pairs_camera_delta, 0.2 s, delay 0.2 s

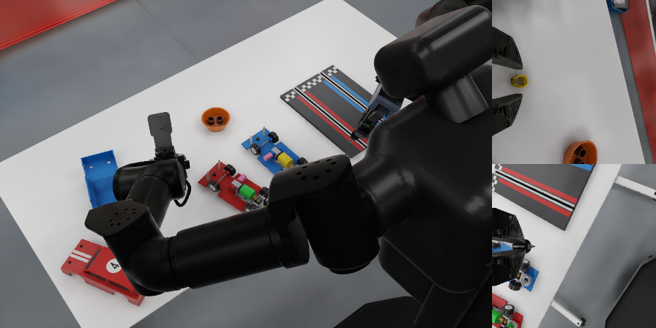R 260 -75 1371, -30 49 82, -39 72 -57, 7. L -196 -2 1461, -15 -9 98, 97 -18 13, 33. Camera 1170, -1 -62 -78

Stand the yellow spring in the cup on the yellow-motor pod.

R: position x=+0 y=+0 z=+0 rotation rx=+0.0 ry=+0.1 rz=+0.0 grip=-7 | L: position x=-2 y=+0 z=+16 rotation rx=-0.2 ry=-0.1 rz=-0.1 grip=+1
